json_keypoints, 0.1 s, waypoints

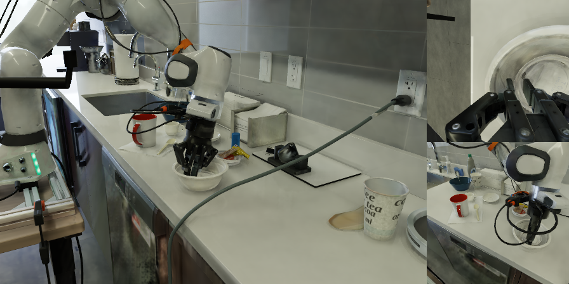R 361 -412 36, -28 -3 -96, 95 8 -28, 21. Camera -41 -1238 451, 47 82 -33, 87 -50 0
{"arm": {"points": [395.0, -407.7, 150.9, 341.5, -413.5, 41.8, 380.6, -410.0, 30.1]}}

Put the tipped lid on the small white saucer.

{"arm": {"points": [397.1, -408.5, 151.3, 344.4, -414.6, 41.9, 382.2, -410.7, 30.6]}}
